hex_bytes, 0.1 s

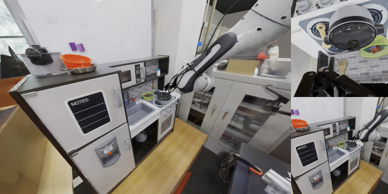R 181 309 670, -31 73 61, -90 -2 -43, 89. Camera 459, -2 48 87, 100 4 0

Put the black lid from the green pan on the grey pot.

8008017FA800800800000
